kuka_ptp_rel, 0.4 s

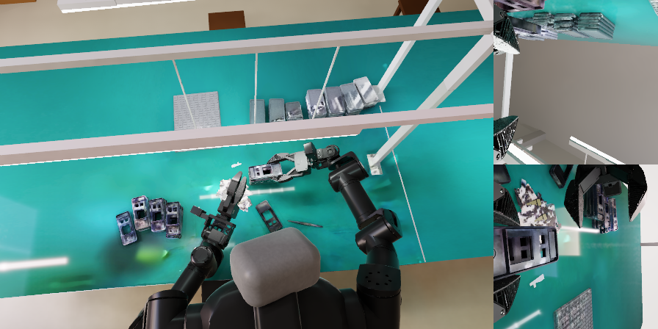R joints -39 -27 40 -52 -19 -11 72, 509 -77 96, 4 91 -41, 100 -5 0, 58. L joints 6 23 -33 -100 113 -5 -22, 474 30 168, 88 -46 15, -6 19 98, 72. Camera 59 43 1290, 38 -2 -93, -9 -100 -1

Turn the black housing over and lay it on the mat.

R: PTP_REL {A1 6.77, A2 0.74, A3 -3.12, A4 -8.08, A5 -10.07, A6 3.79, A7 -9.88}
R: GRIP(45.0)
L: GRIP(71.8)
